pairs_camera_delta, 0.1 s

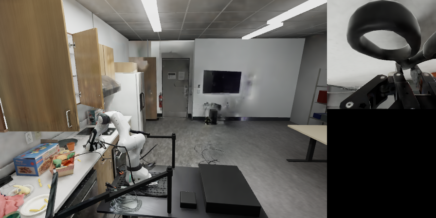R -876 436 1852, -61 55 57, -56 21 -80, 19. Camera 887, 0 -97 -23

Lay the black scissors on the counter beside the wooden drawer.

position x=+2 y=+5 z=+3 rotation rx=+0.0 ry=+1.0 rz=+1.8 grip=-19
